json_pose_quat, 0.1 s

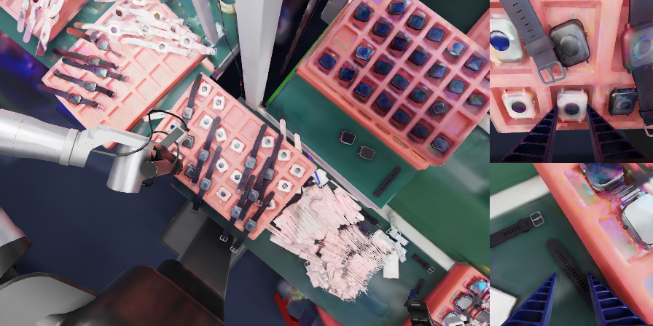R 358 -693 20, 52 -26 -81, -45 -89 0, 45. L 202 299 51, 4 0 -100, 0 -100 0, 39. Camera 369 115 801, -3 -2 -100, 63 -78 -1
{"right": {"position": [0.358, -0.693, 0.020], "rotation": [0.070, 0.925, -0.221, 0.300], "gripper": 0.045}, "left": {"position": [0.202, 0.299, 0.051], "rotation": [0.000, -1.000, -0.002, -0.021], "gripper": 0.039}}

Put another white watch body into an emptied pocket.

{"right": {"position": [0.359, -0.693, 0.017], "rotation": [0.070, 0.925, -0.222, 0.302], "gripper": 0.044}, "left": {"position": [0.202, 0.299, 0.049], "rotation": [0.000, -1.000, -0.005, -0.020], "gripper": 0.052}}
